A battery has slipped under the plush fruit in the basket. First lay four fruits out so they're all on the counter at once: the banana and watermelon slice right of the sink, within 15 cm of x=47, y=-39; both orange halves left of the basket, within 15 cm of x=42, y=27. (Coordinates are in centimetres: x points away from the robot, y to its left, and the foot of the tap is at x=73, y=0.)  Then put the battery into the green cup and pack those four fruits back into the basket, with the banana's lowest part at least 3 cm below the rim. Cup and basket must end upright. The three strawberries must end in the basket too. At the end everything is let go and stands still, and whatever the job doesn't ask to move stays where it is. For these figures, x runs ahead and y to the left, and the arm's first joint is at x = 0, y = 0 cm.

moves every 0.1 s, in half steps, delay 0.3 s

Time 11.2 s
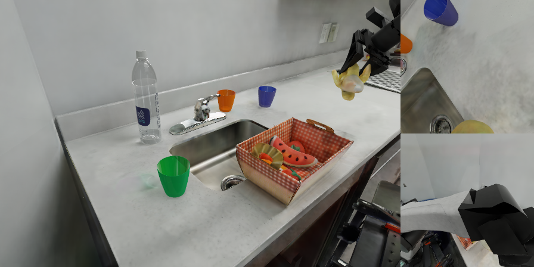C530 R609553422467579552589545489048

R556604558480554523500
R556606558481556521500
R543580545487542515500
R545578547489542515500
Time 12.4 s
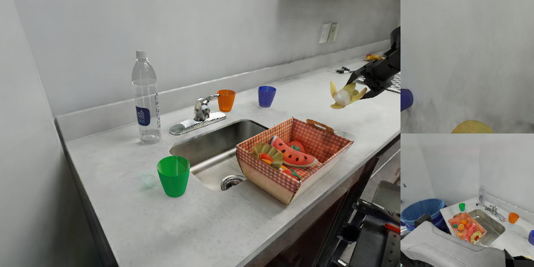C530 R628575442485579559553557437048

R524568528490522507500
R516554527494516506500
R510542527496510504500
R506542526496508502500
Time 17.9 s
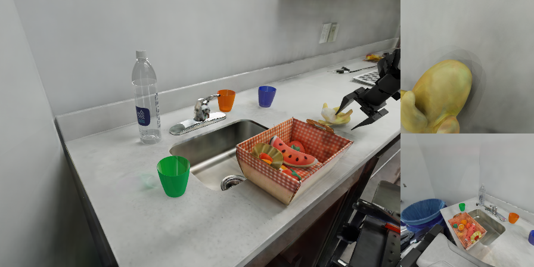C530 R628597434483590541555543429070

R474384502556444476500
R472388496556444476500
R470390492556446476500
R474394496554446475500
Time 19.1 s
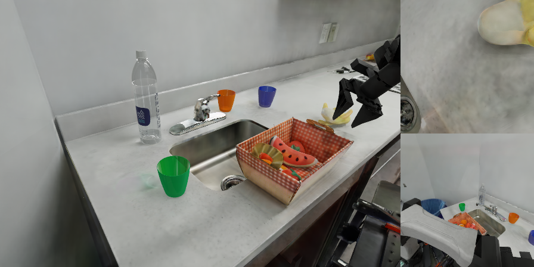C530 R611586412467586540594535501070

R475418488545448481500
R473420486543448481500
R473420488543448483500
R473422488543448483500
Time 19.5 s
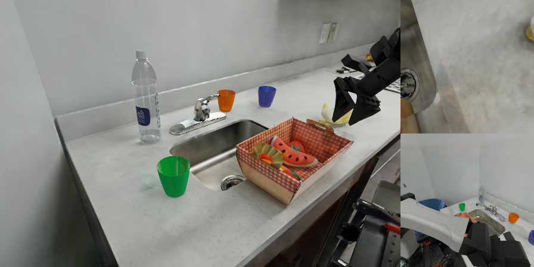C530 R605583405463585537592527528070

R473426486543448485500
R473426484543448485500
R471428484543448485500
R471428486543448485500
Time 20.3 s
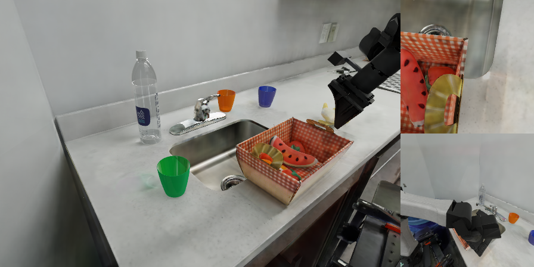C530 R595577391458587527568510572070

R495444512535478492500
R497446516534482494500
R497448518534484496500
R495446516534484496500
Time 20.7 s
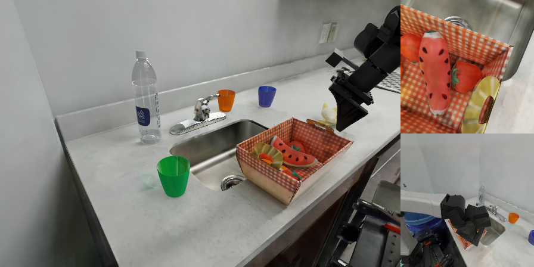C530 R590574385457588522548502588070

R493444516534484496500
R491442515534484498500
R493444516534486498500
R497448520532490500500
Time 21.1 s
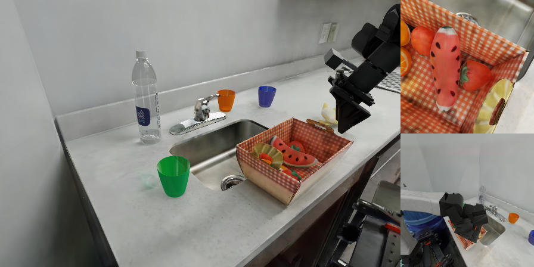C530 R589574382458589519540499592070

R500450526532494502500
R502450530532498502500
R502452532532500504500
R502450530530502504500
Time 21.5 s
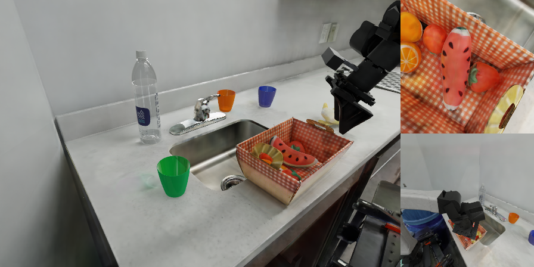C530 R588573380458589517533497594070

R500450532532502504500
R500452532530502504500
R500464532524502504500
R500482526514500503500
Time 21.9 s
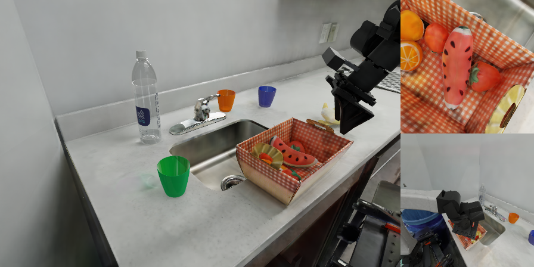C530 R588572380458589519532495595070

R499494520508500501500
R499496512
R499498508
hold
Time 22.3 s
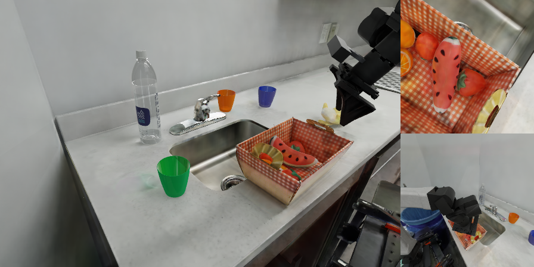C530 R588567383457586528532486594070

hold
hold
hold
hold
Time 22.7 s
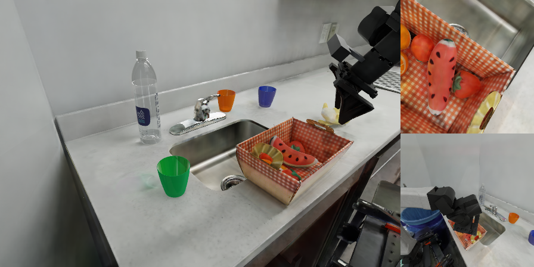C530 R587567384457585530532484593070

R500504498
R500504498
R472512496
R442520496
R426524495
R416534493498502502500
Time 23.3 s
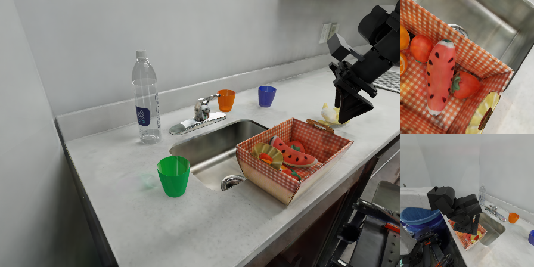C530 R587566385457585530532483593070

R422538493496506502500
R430538497496508502500
R428544501496510502500
R428550501498510502500
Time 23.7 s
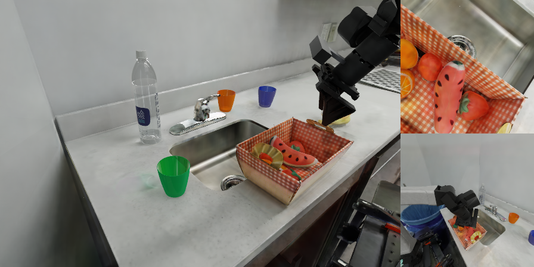C530 R576568384456585529528483594070

R436552500498508502500
R456568503498508500500
R475580510498508500500
R489574511498508500500
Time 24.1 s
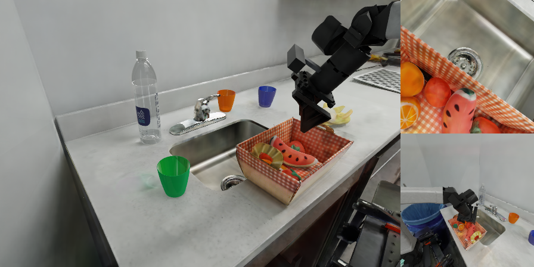C530 R563573383456585528529484594070

R495572510500506500500
R495560510
R497556510
R497552508
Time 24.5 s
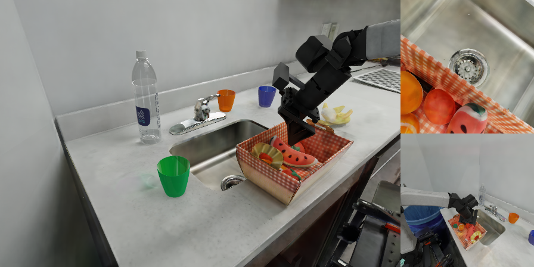C530 R559584384457586527530485594070

R500542506
R500536502
R500532502
R502532498
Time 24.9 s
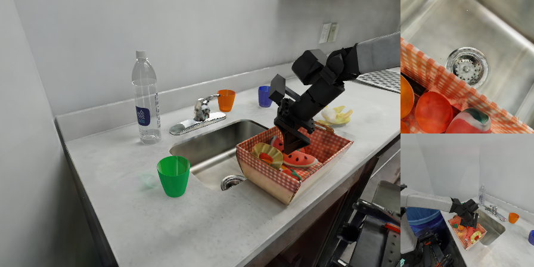C530 R559590385457585529531484594070

R504536496
R504536494
R504536494
R504532494
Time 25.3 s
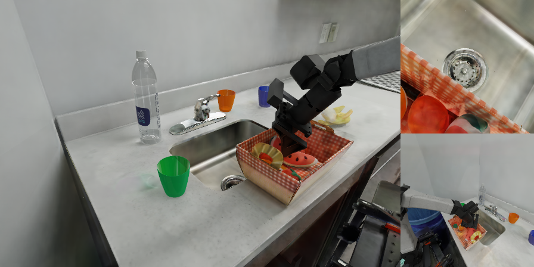C530 R558594387456585530531483594070

R507526492496502500495
R507520492496502500495
R507516490496502500490
R505516490496502500490
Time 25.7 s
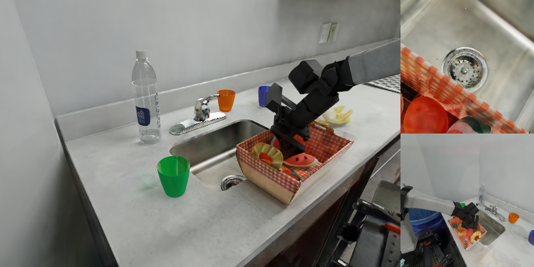C530 R558597387456585530531483594068

R505516490496502500490
R505514492498502500490
R505510492496502500490
R505508492496502500490
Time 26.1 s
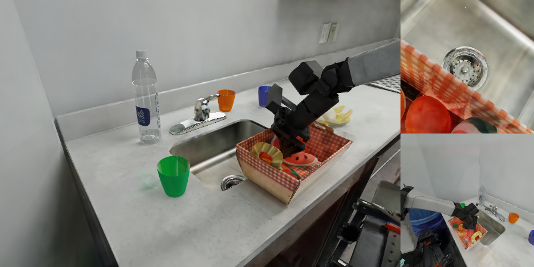C530 R558597387456585530531483594051

R504504494498500498490
R504504494498500498495
R504504494498500498490
R504504494498500498495
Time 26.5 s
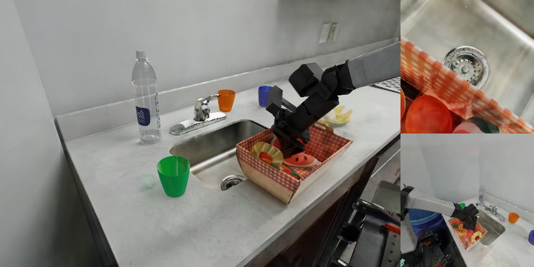C530 R558598387456585530531484593043

R504504494498500498495
R504504496498500498495
R504502496498500498505
R504504494
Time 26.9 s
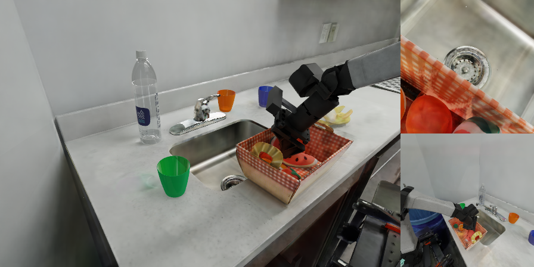C530 R558598387456585530532484593042

R504504494
R504502496
R502502494
R502502494
R502502494
R502502494
R502502494
R502502496
R502502496
R502502496
R499458492
R497412488
R495370490
R490334501506502502500
R483358515513502509500
R481358515515502509500
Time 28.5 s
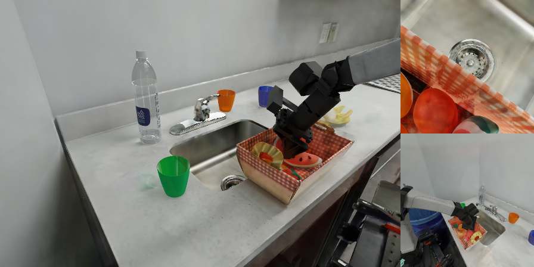C530 R560596384459588525531488594042

R486362507510502505500
R498350526510502505500
R505342550516504505500
R522388566512504503500
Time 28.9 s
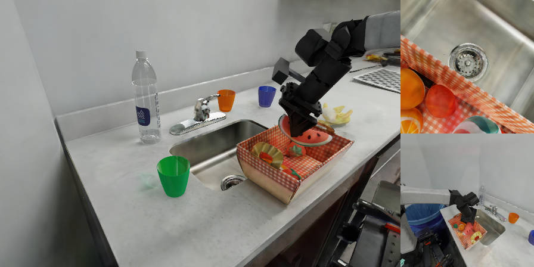C530 R561578383461589525533488594042

R540436571506502500500
R544466571504500498500
R541478575506496498500
R533472582512494503500
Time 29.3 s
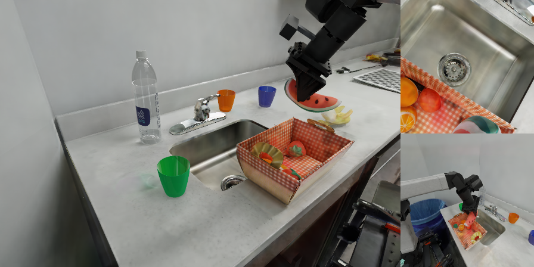C530 R564556390461587531536484592042

R528468588518492505500
R530476592520492505500
R530488594520492505500
R528496594520492505500
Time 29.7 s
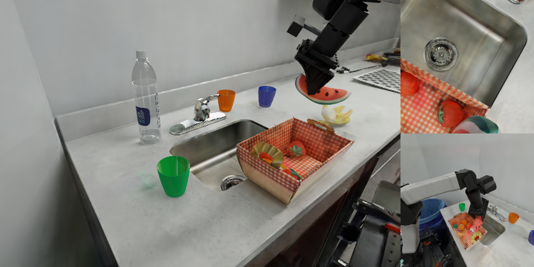C530 R574556400467590528539487591042

R524510592520494503500
R520520587520494503500
R516526587522494503500
R512534591522494503500
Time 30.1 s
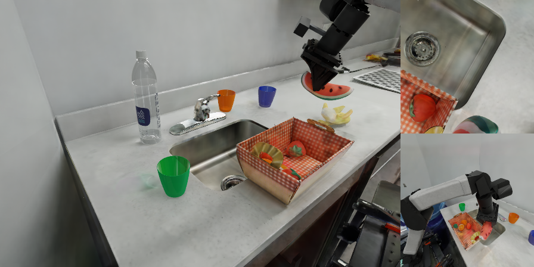C530 R582558410469591529540485590042

R510542593522496503500
R506552591520496501500
R506560589516496501500
R508562589516496501500
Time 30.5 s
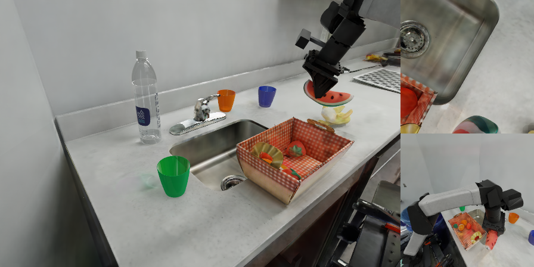C530 R588567416471592526540487591042

R510562589516498501500
R510554589520498499500
R508542589524498500500
R503532584526496502500
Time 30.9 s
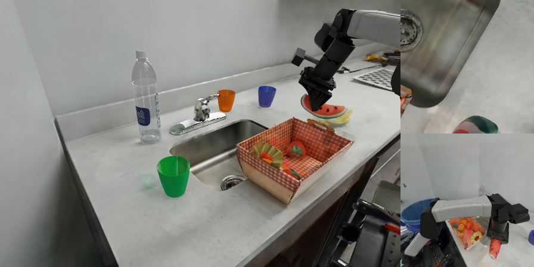C530 R591581421472594520540492591042

R501522582528496502500
R497506574528496502500
R496504570526496502500
R492506564524496504500
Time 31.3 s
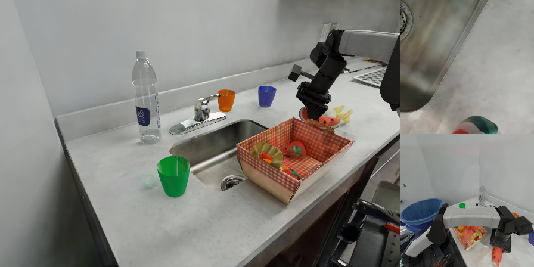C530 R594592424474595517541495591042

R492510562524496504500
R492508562524498504500
R492506560524498504500
R492508558522498503500
